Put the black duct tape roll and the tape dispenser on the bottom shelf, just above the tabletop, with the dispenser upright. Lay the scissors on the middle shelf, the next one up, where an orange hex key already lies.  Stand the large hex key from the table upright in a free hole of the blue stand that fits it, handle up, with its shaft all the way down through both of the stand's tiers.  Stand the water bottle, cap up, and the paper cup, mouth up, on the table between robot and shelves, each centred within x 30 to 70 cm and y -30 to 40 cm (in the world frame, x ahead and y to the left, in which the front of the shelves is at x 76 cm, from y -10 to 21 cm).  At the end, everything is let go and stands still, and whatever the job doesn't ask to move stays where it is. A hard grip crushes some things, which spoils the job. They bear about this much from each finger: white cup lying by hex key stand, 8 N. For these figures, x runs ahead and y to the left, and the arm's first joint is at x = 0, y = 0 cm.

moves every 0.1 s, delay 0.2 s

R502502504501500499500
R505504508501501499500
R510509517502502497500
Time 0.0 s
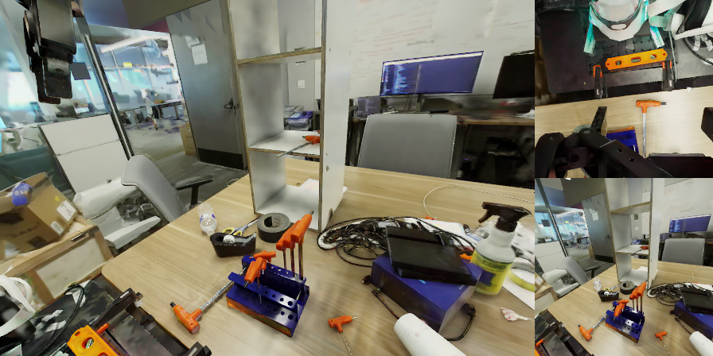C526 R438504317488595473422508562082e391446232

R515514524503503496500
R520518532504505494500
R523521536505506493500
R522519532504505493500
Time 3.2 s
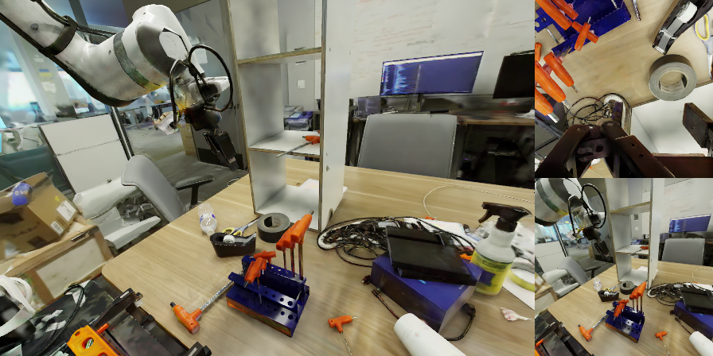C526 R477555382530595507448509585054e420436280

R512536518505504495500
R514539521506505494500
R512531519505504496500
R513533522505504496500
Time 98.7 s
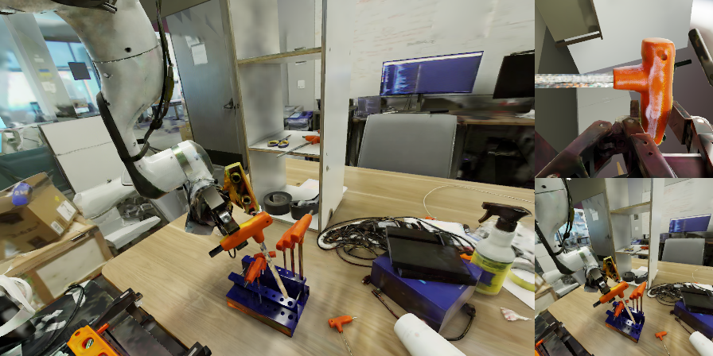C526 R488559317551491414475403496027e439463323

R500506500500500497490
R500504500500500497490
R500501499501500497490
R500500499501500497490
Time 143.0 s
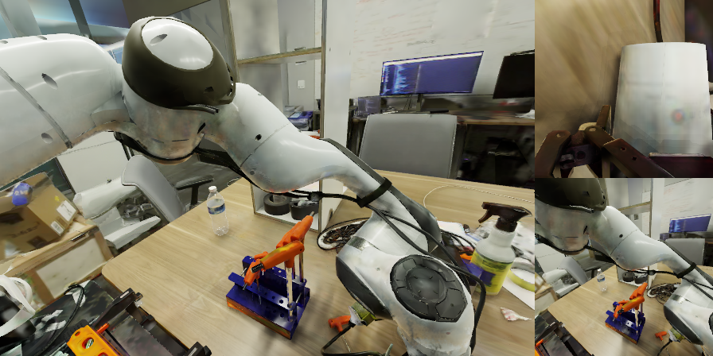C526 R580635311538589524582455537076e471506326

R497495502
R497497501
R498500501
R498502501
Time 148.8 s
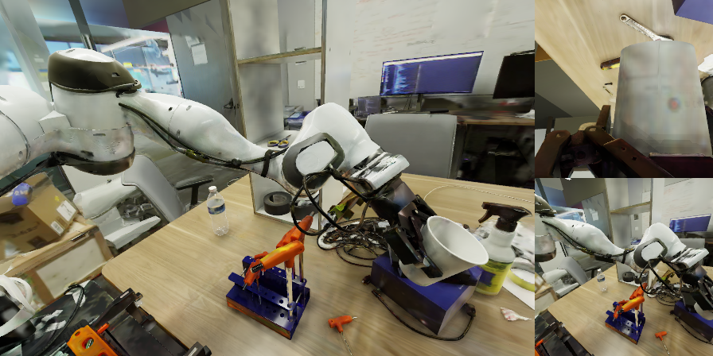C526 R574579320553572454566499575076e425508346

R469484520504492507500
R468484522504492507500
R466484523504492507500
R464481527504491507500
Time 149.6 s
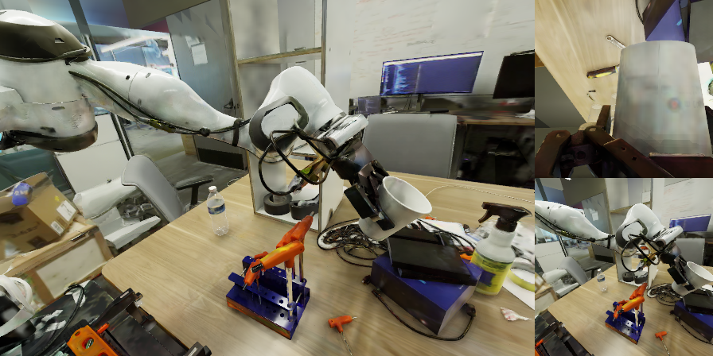C526 R560566336554576464556499583076e410496344

R470486521504492507500
R468486522504492507500
R467486523504491507500
R465484527504490507500
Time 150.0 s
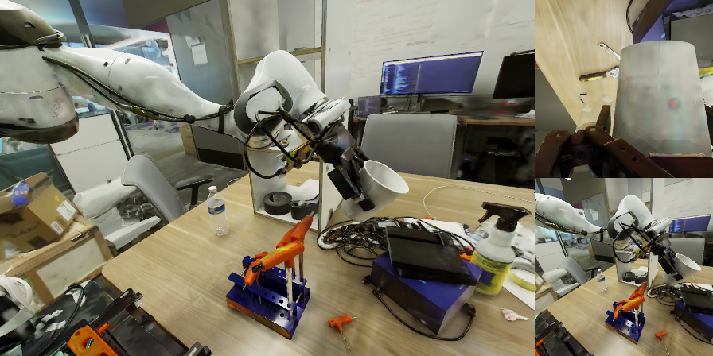C526 R554560344554579469552499586076e403491342

R471489521503491506500
R469492524503490505500
R467495526503488505500
R467497525502488504500
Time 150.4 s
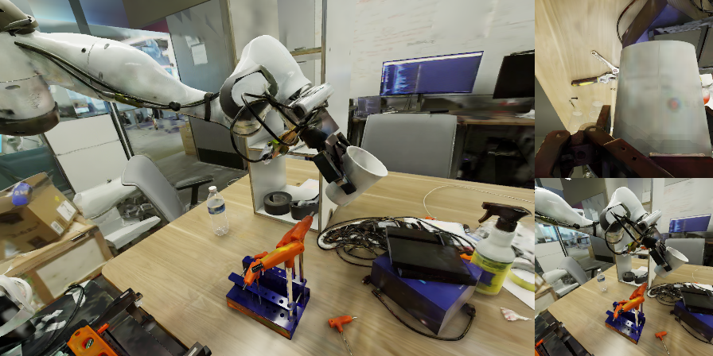C526 R547555352554580474546498589076e397487339

R465502529502486502500e472486485
R463507532502484500500
R468510528502485499500
R470518528503484497500
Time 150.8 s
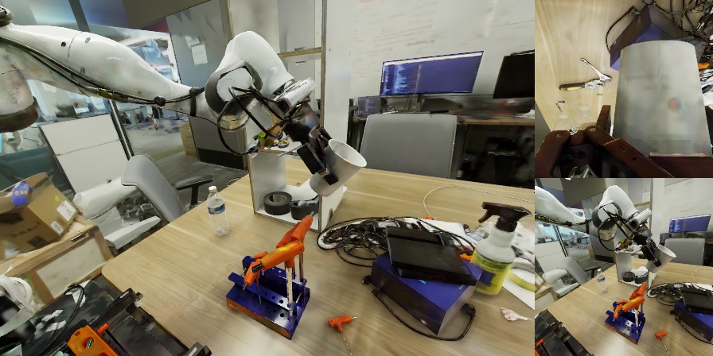C526 R537554362556581481536498593076e390485336

R472525527503483495500
R474529525502483494500
R473532525501483493500
R473532525501482492500
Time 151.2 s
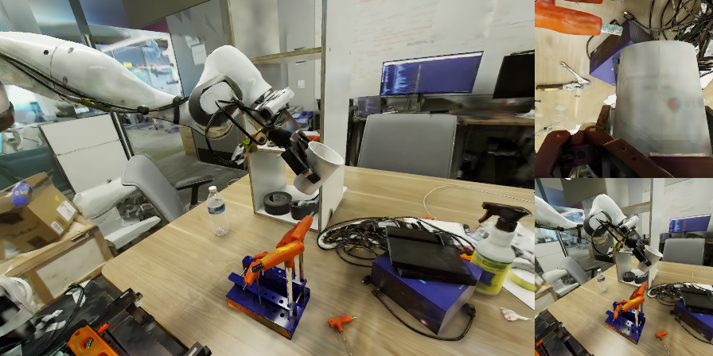C526 R531559370561578488524496597076e384486334

R474532524501482491500
R475532523501482491500
R475531522500483491500
R476530522500483490500e495508501
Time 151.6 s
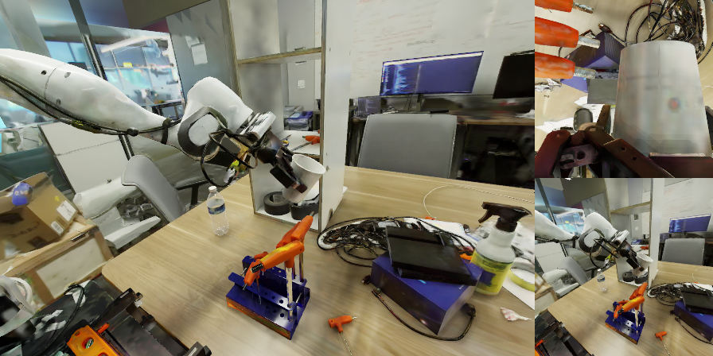C526 R523569379568573500508493599076e380489333

R476529522500483490500
R477529522499483489500
R480529522499484489500
R481529524499484489500
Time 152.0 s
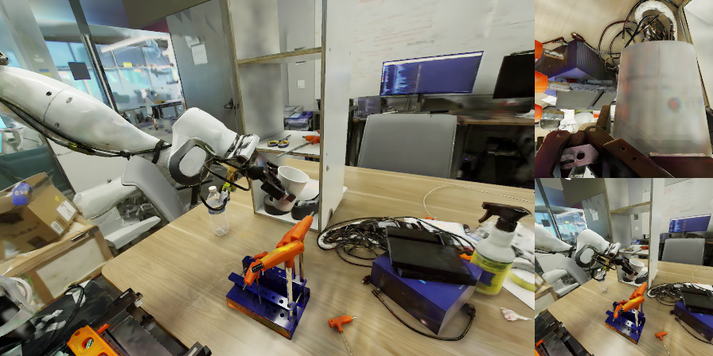C526 R515579387574566511491493599076e379492334

R483528525500484489500
R483527525500485490500
R482526525500486492500
R482525526499486492500
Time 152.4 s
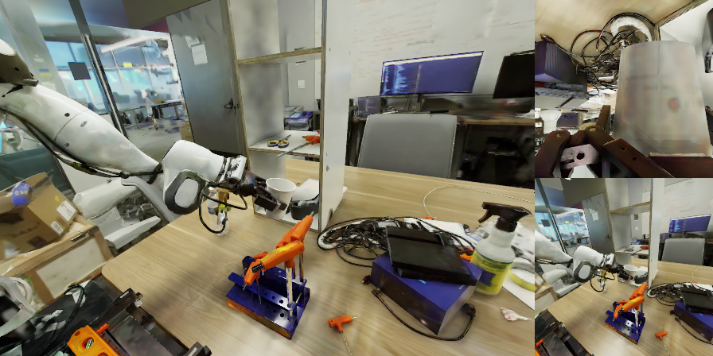C526 R508591395578558523475495597076e384495337

R483521522499487492500
R484527519499488492500e497535506
R487534516500489491500e489550505
R491531510500492492500
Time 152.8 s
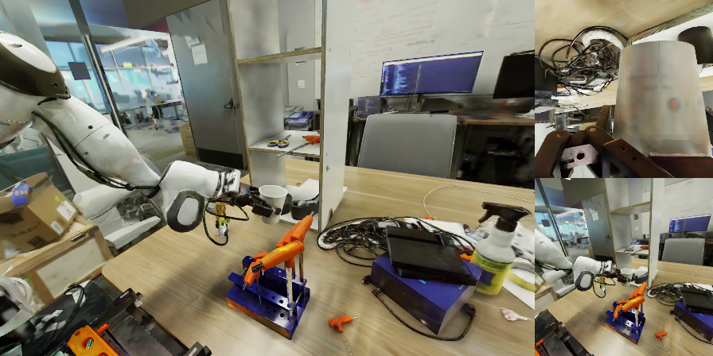C526 R503599403577554533462497593076e390500341

R493535506500493491500
R494538505500494492500
R496528505501495493500e484551496
R497528502502497495500e484550494
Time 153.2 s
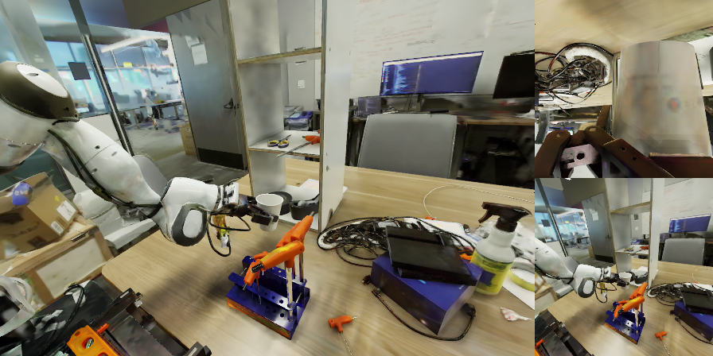C526 R500611406577552538456500590076e388512342

R498526500501498495500
R499521499500498496500
R499519499500498496500
R500515498501499496500
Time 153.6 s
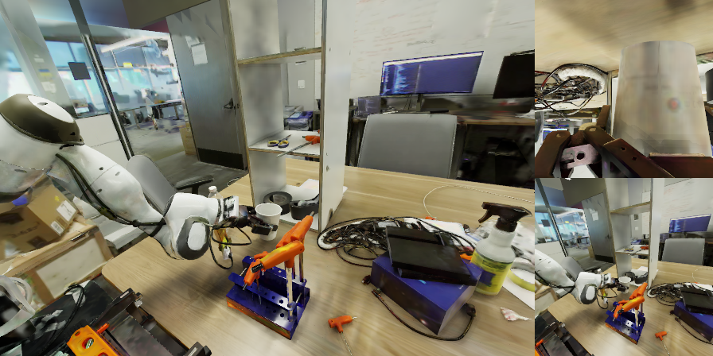C526 R499619406577550539455500589076e386522341

R500513497501500497500
R500508497501500497500
R499506496501500497500
R499505495501500497500
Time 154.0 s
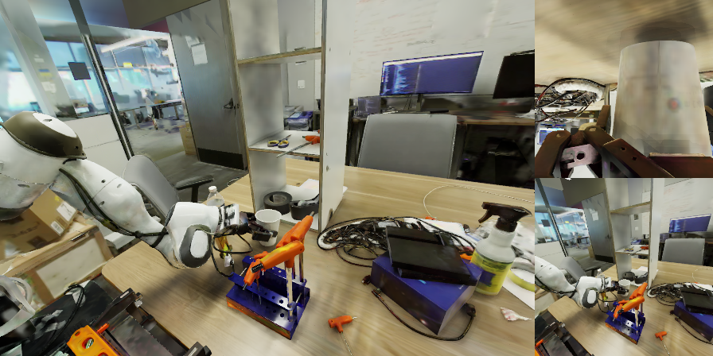C526 R498624407577550540454500589075e385528340

R499505494e488518491
R499503494e488516491
R498503494500501497500
R498503494500500497500
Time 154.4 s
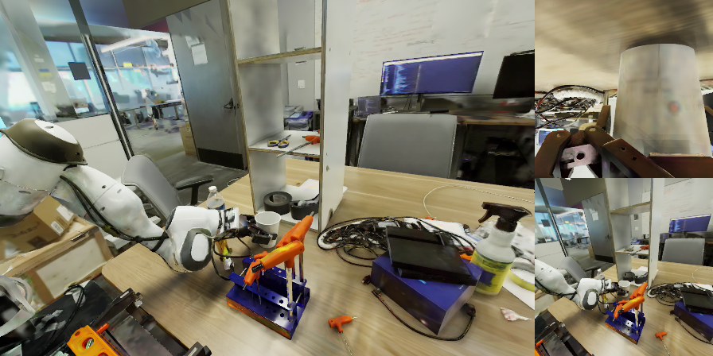C526 R498627407577550540454499589076e384532339

R498501495500500497500
R500499495501500497500
R502497494
R502496495
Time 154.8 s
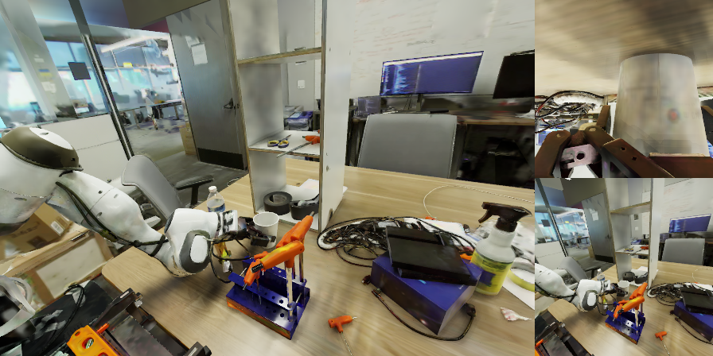C526 R497628406577550540454500589076e382534337

R502495495
R502495495
R501496496
R501497496
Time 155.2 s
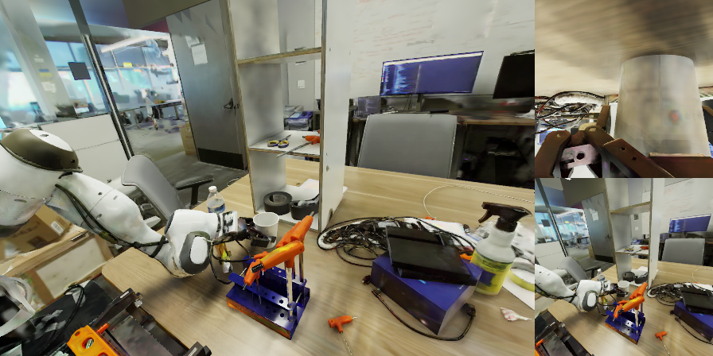C526 R497628406578549540455499589076e382535337

R500498497
R501498498
R501498499
R501498500
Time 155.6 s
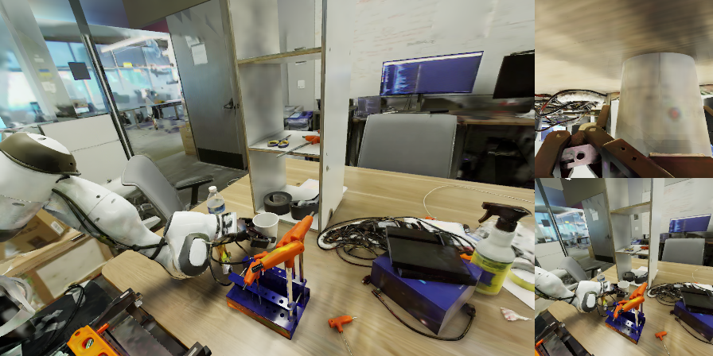C526 R497628405578548540455500589076e381536336

R500498500
hold
hold
hold
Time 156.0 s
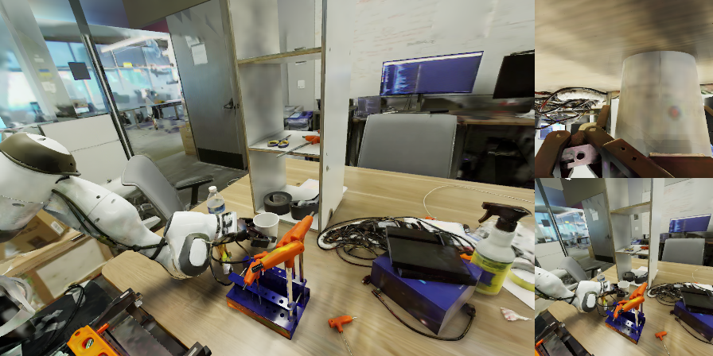C526 R497628405578547540454501589076e381537336

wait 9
R499500499500500501506
R499500499500500501506
R499501499500500501505
hold
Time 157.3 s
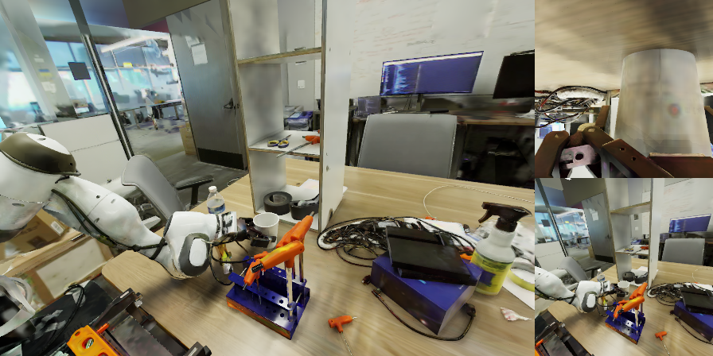C526 R497627405579547541454500589082e381536336

hold
hold
hold
hold
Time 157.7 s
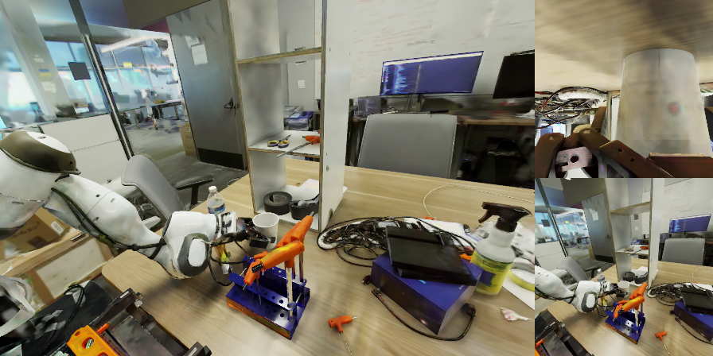C526 R497627405578547540454500589082e381535337

hold
hold
R498501500
R497500500
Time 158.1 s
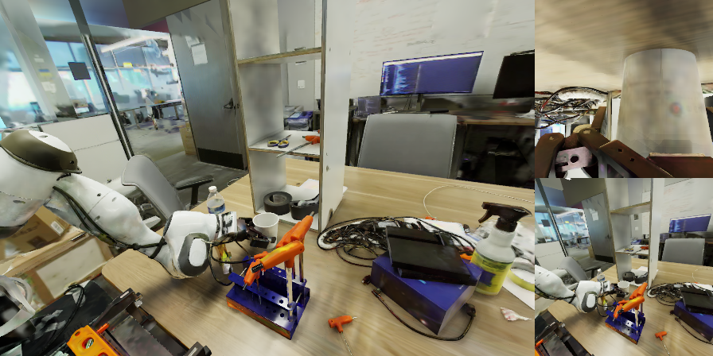C526 R497627405578548540454500589082e381535337

R494500498
R491500496
R486500493
R483499491
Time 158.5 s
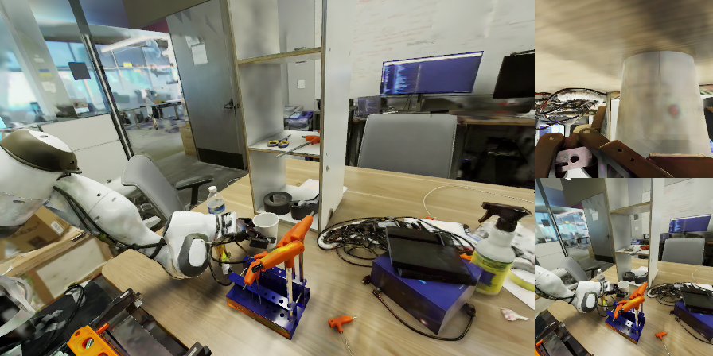C526 R496628405578548541454500589082e381535337

R477494487
R474489485e468496483
R470476481e463483482
R468465479
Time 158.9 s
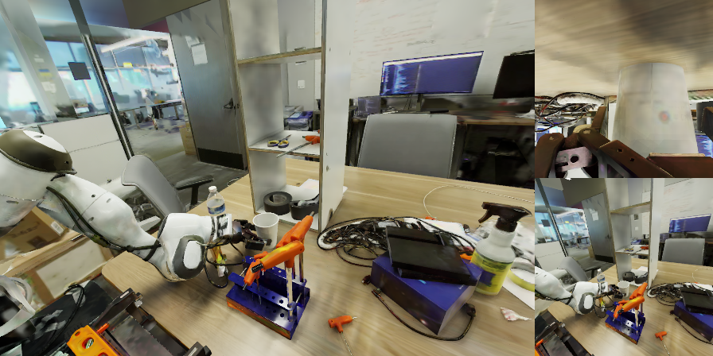C526 R490628403577548541452502588082e376532334

R469450478502503500500
R471439478502504500500
R478437481502504501500
R485438483502504501500
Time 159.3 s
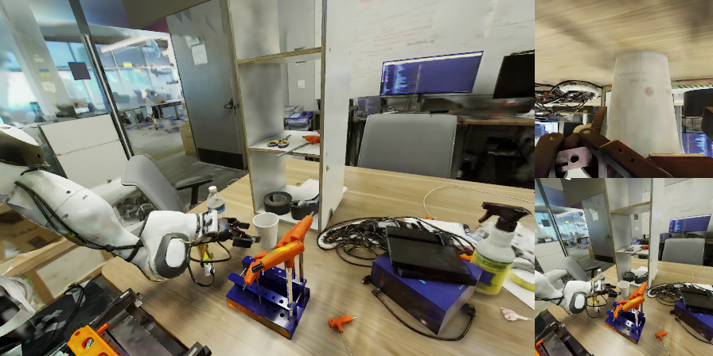C526 R482619400577548542451502587082e369525331

R493456486501504501500e482462486
R498472489500503500500e488478489
R501486493
R502493495
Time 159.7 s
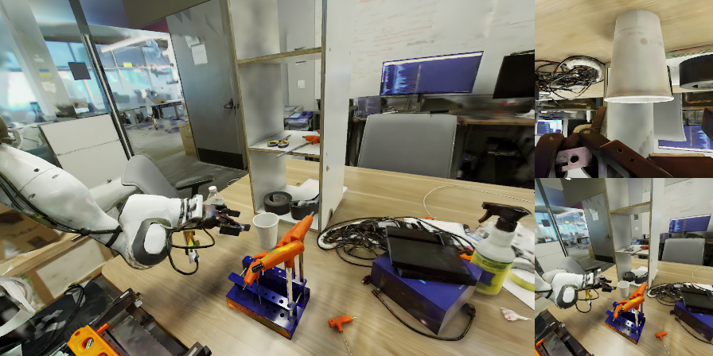C526 R478605396578548541453500588082e364513328

R502495497
R502495499
R501495500
R501495501
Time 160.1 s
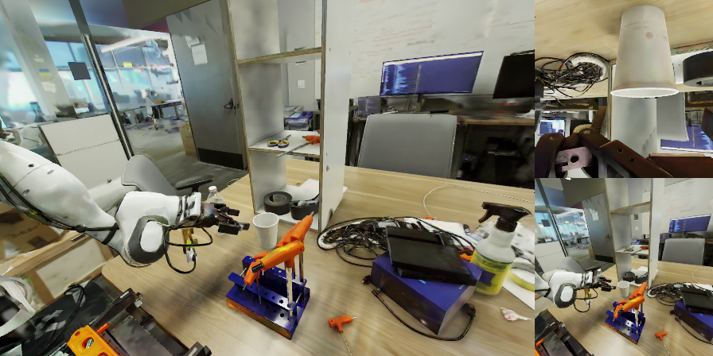C526 R478605395578548540453501589082e363511327

R501497501
hold
R502500500
R502501500
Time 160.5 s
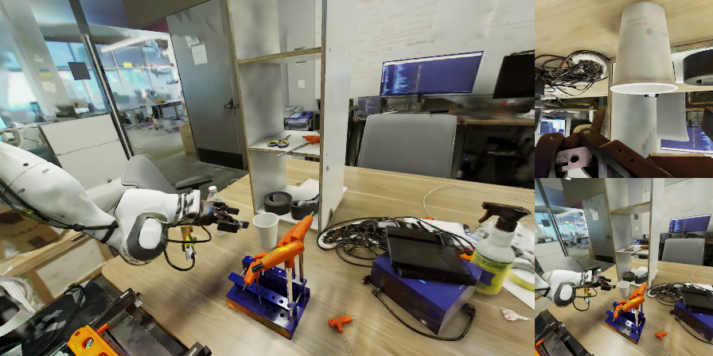C526 R478603396578548540454502589082e362511326

R502501500
hold
hold
R499501502
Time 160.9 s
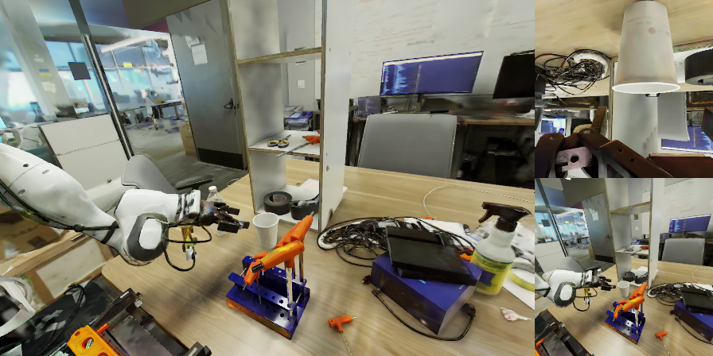C526 R479603395579548540454502589082e362512326

R499500503
R499500503
R500500502
hold
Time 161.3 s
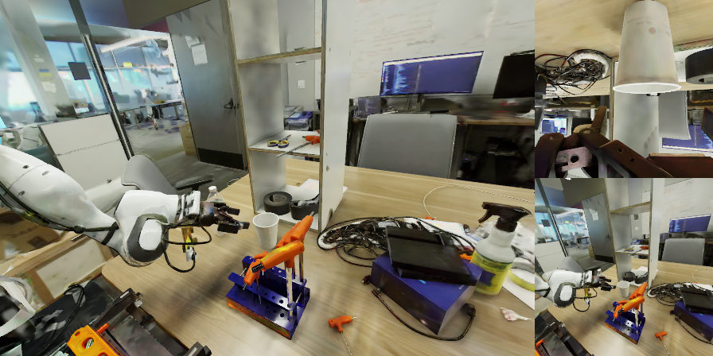C526 R478604395579547540454501589082e362512326

hold
hold
hold
hold
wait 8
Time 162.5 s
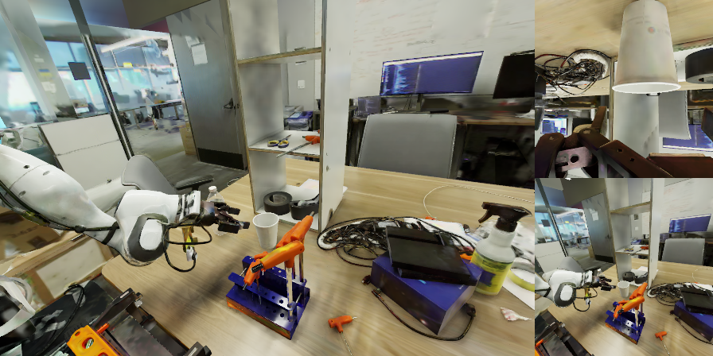C526 R479604395579547540454501589082e362513326

done
